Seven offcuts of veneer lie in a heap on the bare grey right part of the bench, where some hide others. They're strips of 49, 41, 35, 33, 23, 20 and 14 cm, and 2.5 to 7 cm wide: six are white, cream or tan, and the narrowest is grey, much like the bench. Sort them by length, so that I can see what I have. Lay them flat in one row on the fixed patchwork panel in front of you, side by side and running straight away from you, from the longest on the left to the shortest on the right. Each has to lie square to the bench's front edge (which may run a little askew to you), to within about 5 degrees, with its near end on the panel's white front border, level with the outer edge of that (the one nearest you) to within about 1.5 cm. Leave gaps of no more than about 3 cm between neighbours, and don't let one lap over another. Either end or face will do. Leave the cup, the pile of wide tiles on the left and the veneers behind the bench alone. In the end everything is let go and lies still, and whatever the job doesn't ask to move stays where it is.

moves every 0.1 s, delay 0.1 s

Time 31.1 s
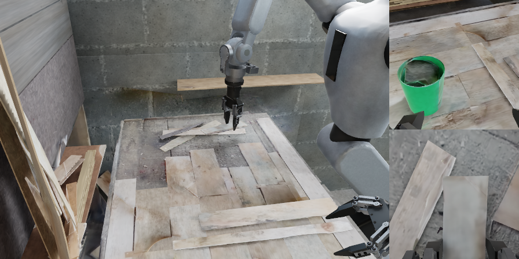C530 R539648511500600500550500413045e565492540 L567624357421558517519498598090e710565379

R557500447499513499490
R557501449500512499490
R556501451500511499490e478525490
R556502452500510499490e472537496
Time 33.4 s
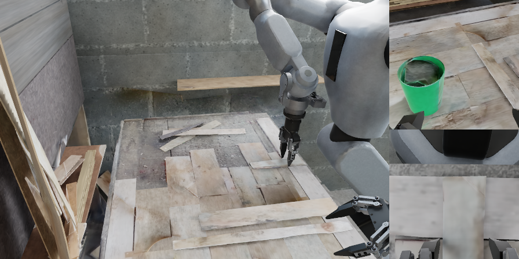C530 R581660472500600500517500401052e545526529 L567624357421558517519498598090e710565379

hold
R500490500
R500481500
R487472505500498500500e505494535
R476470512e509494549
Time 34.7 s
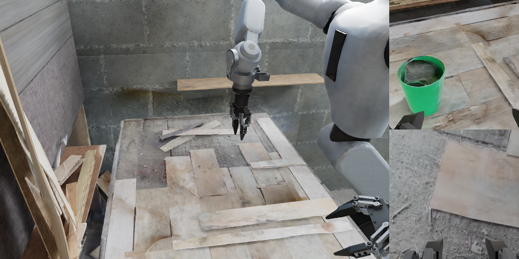C530 R538647495501600500540499408045e557522566 L567624357421558517519498598090e710565379

R434501535500493500500e503506508
R435501533499492500500
R433499536501492501500
R429497545503492502500e490455430
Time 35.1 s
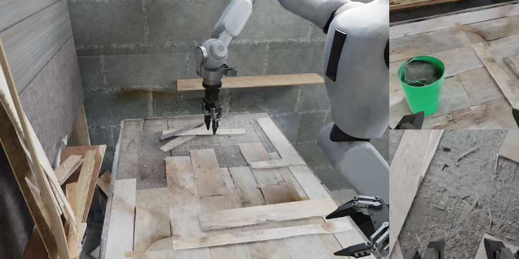C530 R514648506502600497551496414042e557520564 L567624357421558517519498598090e710565379

R428499548503494502500e488483445
R432501544503495502500e485507465
R450508531502497501500
R466515521501498501500
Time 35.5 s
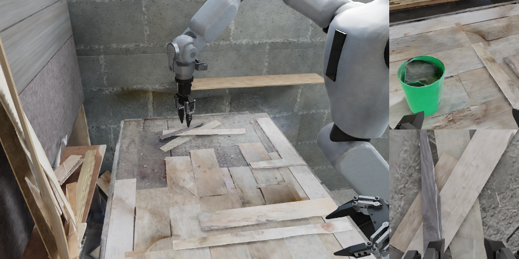C530 R490649520501600499560499420042e552513545 L567624357421558517519498598090e710565379

R483516510
R494514504e494507483
R500508500e496500484
R500502504
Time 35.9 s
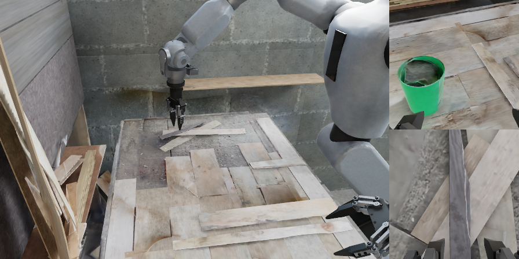C530 R483654523500600499561499421042e549519542 L567624357421558517519498598090e710565379

R500499503
R500499501
hold
hold
hold
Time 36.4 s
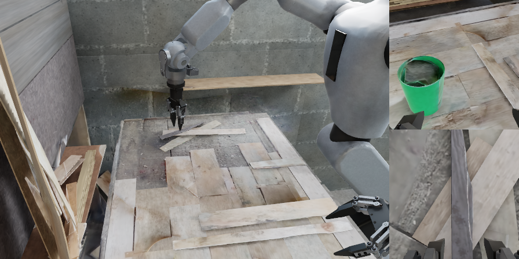C530 R483655524500600500561500421042e549518540 L567624357421558517519498598090e710565379

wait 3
R500503500500499500500
R499505500
R500506501500498499500
R500506501e497503490
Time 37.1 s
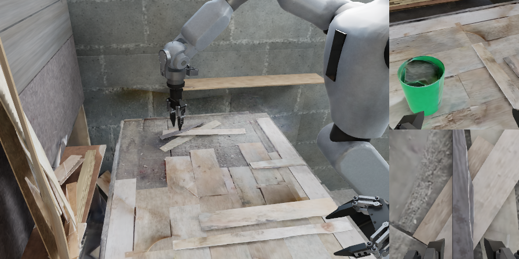C530 R483655524501600499562499421042e548519540 L567624357421558517519498598090e710565379

R500507500e498502489
R500507501
R500507501
R500507501
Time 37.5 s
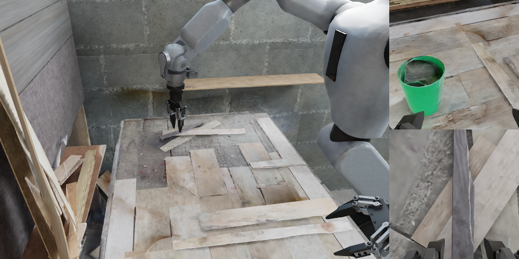C530 R483658524501600499562499422042e548520537 L567624357421558517519498598090e710565379

R500505500
R500506500
R499506500
R500506500
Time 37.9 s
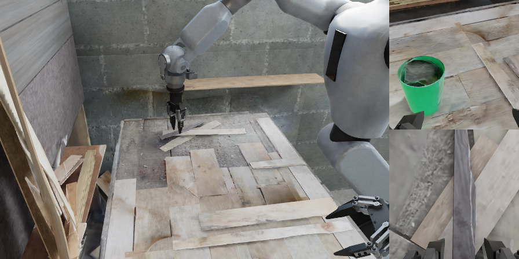C530 R483659524501600499562499422042e547521537 L567624357421558517519498598090e710565379

R500505500
R500506500
R500505499
R500506499
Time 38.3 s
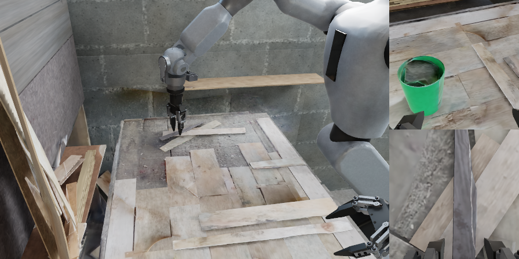C530 R483661524501600499562499422042e547522537 L567624357421558517519498598090e710565379

R500500500
hold
hold
hold
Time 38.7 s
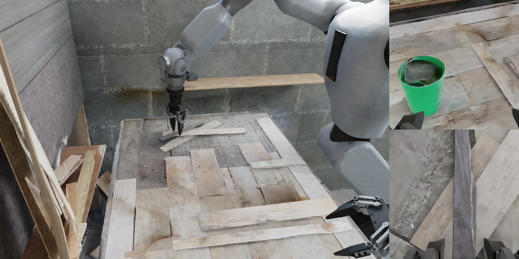C530 R483661524501600499562499422042e547522537 L567624357421558517519498598090e710565379

R500501500500500500493
R500501500500500500493
R500501500500500500495
hold
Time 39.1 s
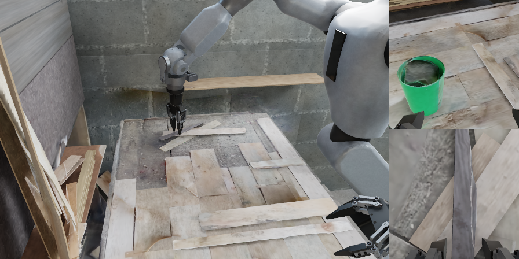C530 R483661524501600499562499422037e547522537 L567624357421558517519498598090e710565379

hold
hold
R500501500500500500475
R500501500500500500475
R500501501500500500482
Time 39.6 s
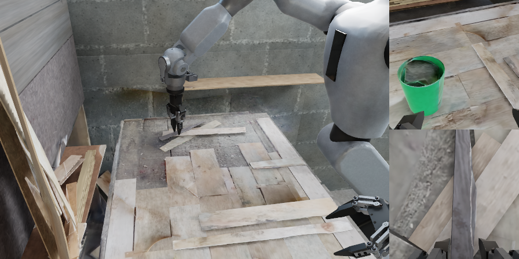C530 R483661524501600499562499422027e547523537 L567624357421558517519498598090e710565379

R500500501500500500489
R500500501500500500489
R500500501500500500489
R500496501
R500492501
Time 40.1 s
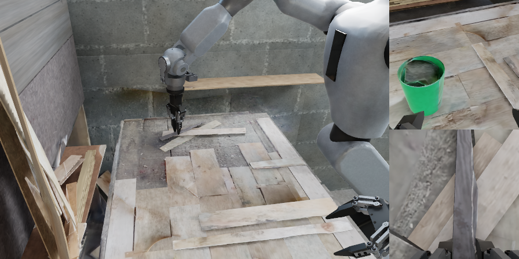C530 R483661524501600499562499422023e547522537 L567624357421558517519498598090e710565379

R500481500
R500471499
R498466498
R499467499
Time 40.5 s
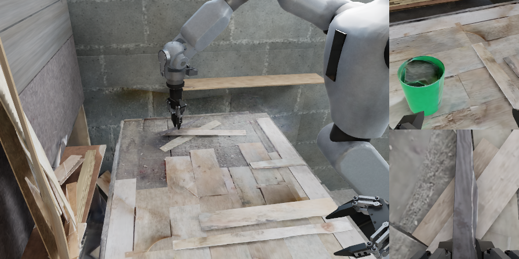C530 R483654525501600500562499422023e548518538 L567624357421558517519498598090e710565379

R499480499
R499492499e502494495
R501498499e500498495
R500498498
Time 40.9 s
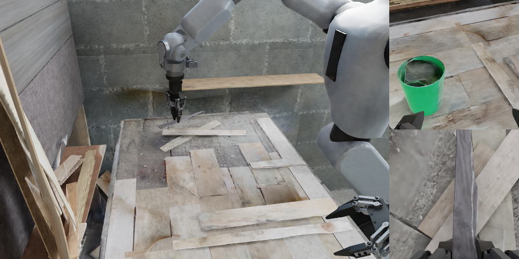C530 R483648525501600500562499422023e550513538 L567624357421558517519498598090e710565379

R500497498
R500497498
R500498498
hold
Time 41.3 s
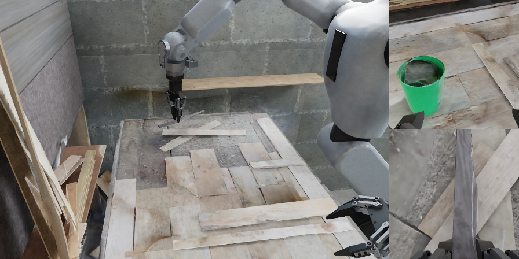C530 R483647525501600499562499422023e551513537 L567624357421558517519498598090e710565379

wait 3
R508500493
R516500487
R531500474500502500490
R543500464500505500490
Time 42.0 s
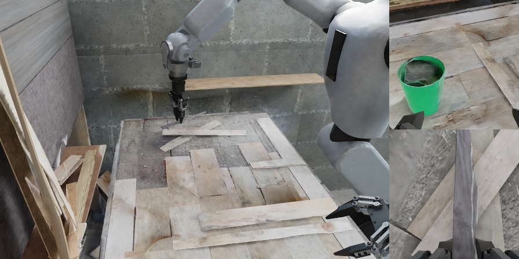C530 R487647521500600499561499421023e552510536 L567624357421558517519498598090e710565379

R555500455500506499490
R559501454500507499490
R561501453500509499490e510485497
R561501454501510499490e506491503
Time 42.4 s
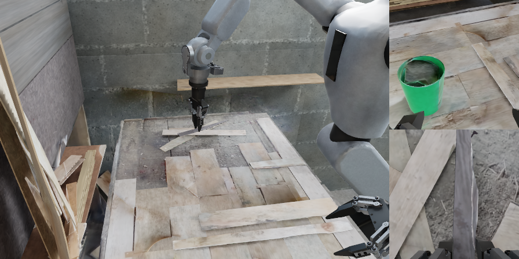C530 R507647504500600500551500414023e557501530 L567624357421558517519498598090e710565379

R561500451499510499490
R560499451499510499490
R560500454501510499490e499502494
R559500454501510500490e492511502
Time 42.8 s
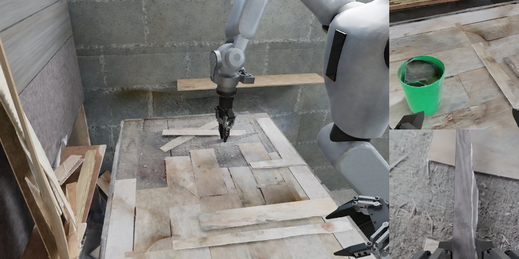C530 R529647486499600500535500406023e559497526 L567624357421558517519498598090e710565379

R563502450499510498490
R562502451499509499490
R555509457500507499490e482529486
R550515462500505499490e471550498
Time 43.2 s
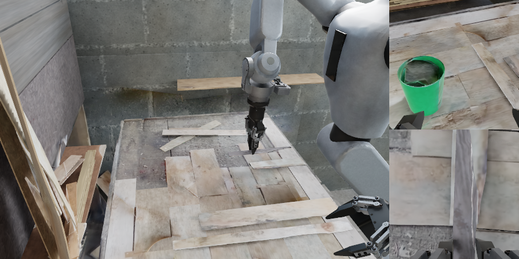C530 R552648467499600500520501402023e556502521 L567624357421558517519498598090e710565379

R537525472499504498490
R523530483
R508525494e483543506
R504517497e487536512
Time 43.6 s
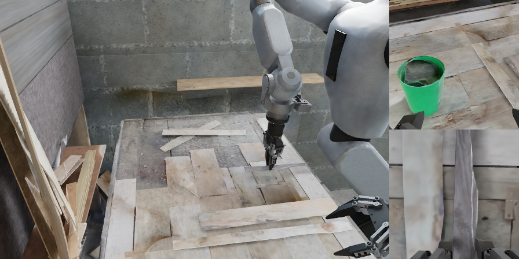C530 R563657458499600501516501401023e547519519 L567624357421558517519498598090e710565379

R502507497
R502502498
hold
hold
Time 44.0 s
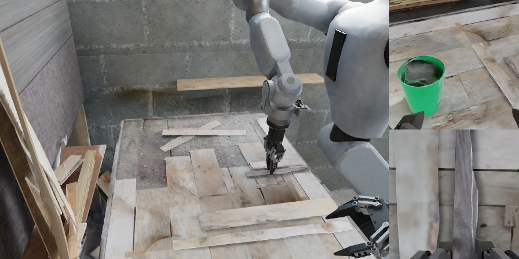C530 R564660458500600500516500401023e545527522 L567624357421558517519498598090e710565379

hold
R499500500500501500514
R499500500500501500507
R500500500500501500505
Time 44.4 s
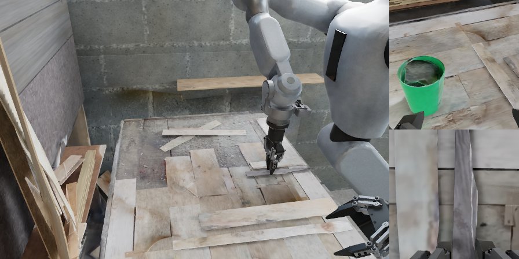C530 R564660458500600500515500401028e544527522 L567624357421558517519498598090e710565379

hold
hold
hold
R501490500
R500480500
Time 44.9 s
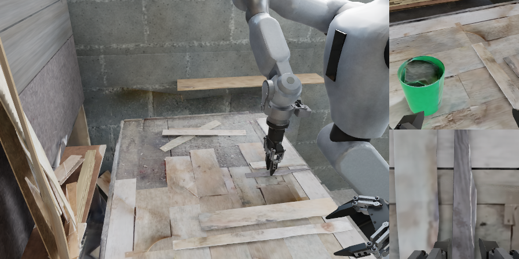C530 R564660458500600500515500401031e545527523 L567624357421558517519498598090e710565379

R492472511e501500537
R485469522e502502552
R478478539499502499509
R469486551499502500509
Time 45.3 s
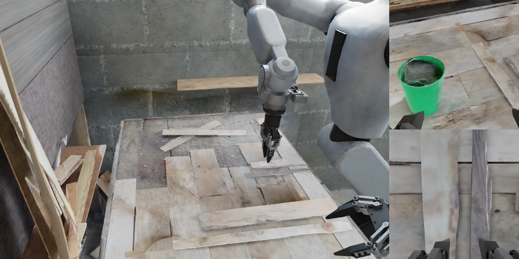C530 R560650464500600500514500401032e546526537 L567624357421558517519498598090e710565379

R463494562500503501516e520500570
R464498563500503500512e523507567
R466501562500504499518
R463501562500504500512
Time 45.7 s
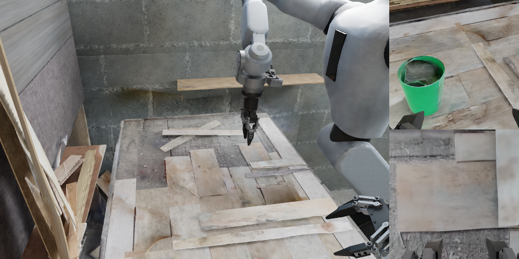C530 R546647488501600500512500401049e554525563 L567624357421558517519498598090e710565379

R461500562500504501510
R462501563501504501500e530515546
R465504557501504500500e526519538
R468509551499504500500
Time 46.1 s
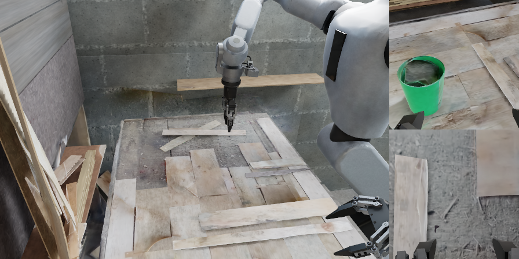C530 R532647513500600501508501400060e565528581 L567624357421558517519498598090e710565379

R476516535
R486524526
R496522511
R499516505
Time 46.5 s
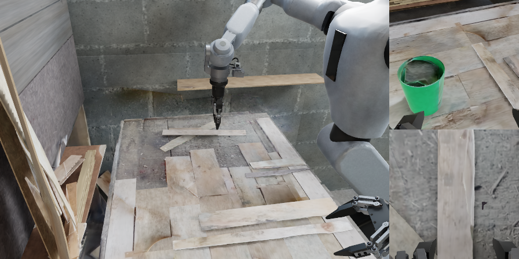C530 R523654526500600499506499400060e570533588 L567624357421558517519498598090e710565379

R500508500
R500503501
hold
hold
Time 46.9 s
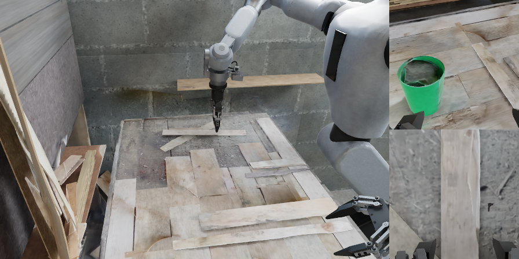C530 R523657526500600500505500400060e569535588 L567624357421558517519498598090e710565379

R500503501
R500505502
R500506503
R500506502
R500506501
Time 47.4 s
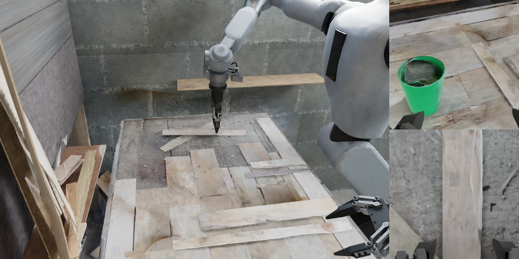C530 R523658527500600500505500400060e569536588 L567624357421558517519498598090e710565379

R501506501
R501507500e495497495
R500507500e495497494
R499503501
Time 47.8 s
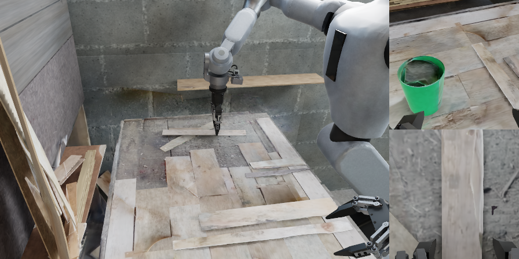C530 R524661527500600499505499400060e568536587 L567624357421558517519498598090e710565379

R498503501
R499505500
R500505501
R501505501
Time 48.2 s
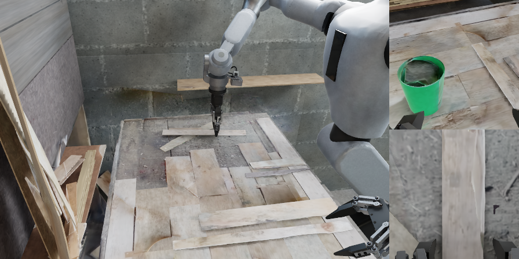C530 R523662527500600500505500400060e567536586 L567624357421558517519498598090e710565379

R500505500
R500504500e496497495
R500500500
R500500500
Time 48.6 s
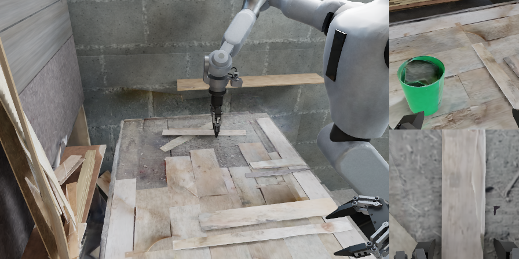C530 R523663527500600500506500400062e567536585 L567624357421558517519498598090e710565379

hold
hold
R500500500500500500495
R500499500500500500495
R500499500500500500471
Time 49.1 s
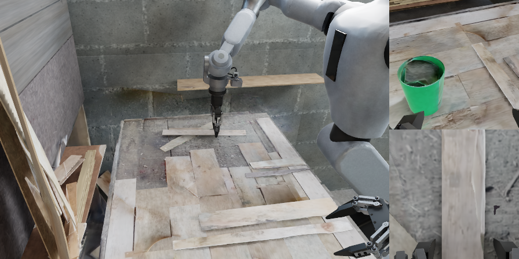C530 R523663527500600500505500400060e567535585 L567624357421558517519498598090e710565379

R500500500500500500473
R501500499500499500481
R501500500500499500489
R501500500500500500489
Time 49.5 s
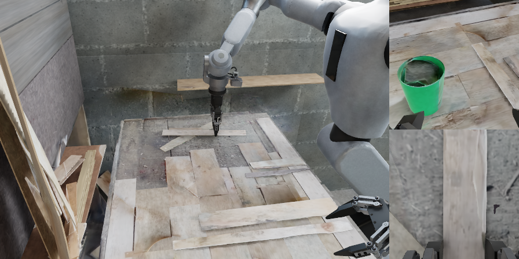C530 R523663527500600500506500400044e567535585 L567624357421558517519498598090e710565379

R501501500500500500489
R501497500
R501492500
R500481500
R498472500
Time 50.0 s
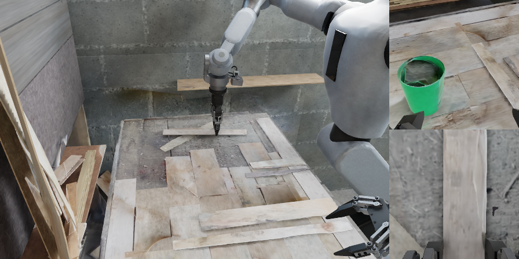C530 R524661527500600500506500400044e568534586 L567624357421558517519498598090e710565379

R497468500
R497467499
R497480499
R497492499
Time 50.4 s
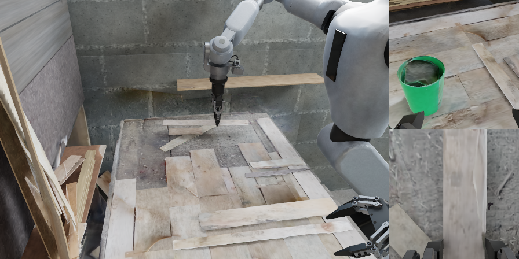C530 R523650527500600500506500400044e571529587 L567624357421558517519498598090e710565379

hold
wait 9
R505499490
R509500481
R519500462
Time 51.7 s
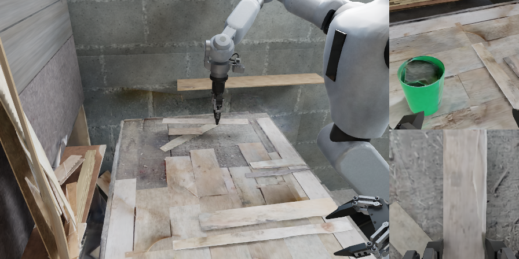C530 R524649525499600500505500400044e570528586 L567624357421558517519498598090e710565379

R526501451499499499490
R533501439498497499490
R534501436498498499490e473512472
R537501433498497499490e472518468
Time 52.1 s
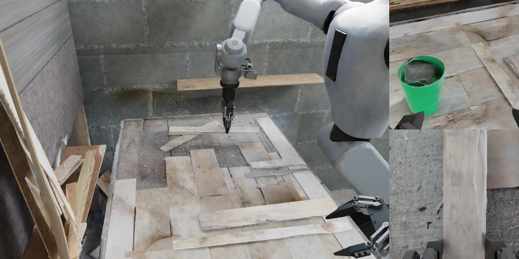C530 R533648505499600499506499400044e562527577 L567624357421558517519498598090e710565379

R537502432497498499490
R537501433497497499490
R535501434497497499490
R535501434497498499490e476523450
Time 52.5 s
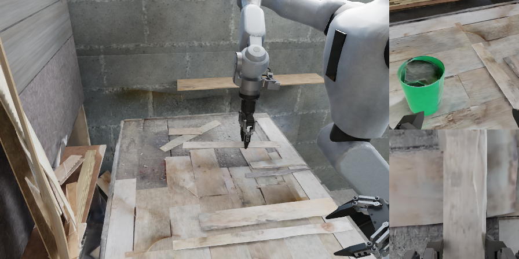C530 R547648478500600495508495400044e551533560 L567624357421558517519498598090e710565379

R535501434498498499490e479528448
R536502433497498498490
R534502432497498499490
R530507439
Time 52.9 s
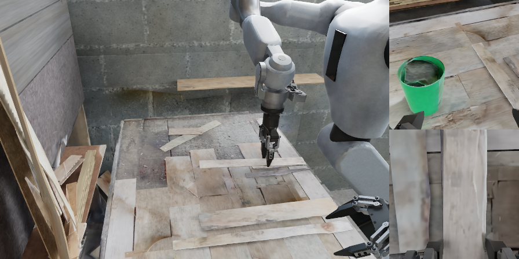C530 R560649451501600492511492401044e543541539 L567624357421558517519498598090e710565379

R529511443498499499490e497530446
R520520462e499535464
R514527475
R506524490
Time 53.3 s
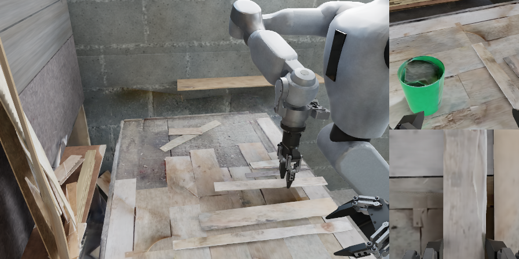C530 R569654432500599489513489401044e541551521 L567624357421558517519498598090e710565379

R506518496
R501508499
R501505500
R501502500
